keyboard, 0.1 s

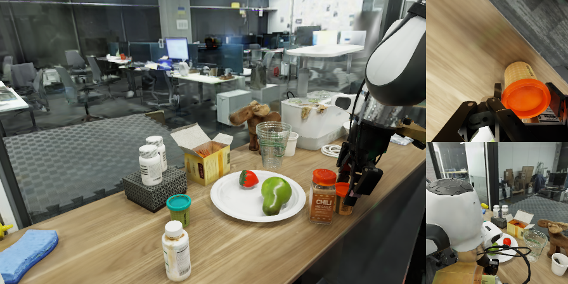R 268 334 510, -21 98 2, -9 0 -100, 50. Camera 376, -1 37 93, 100 4 0

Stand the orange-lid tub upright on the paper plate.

> d1 r1 x40
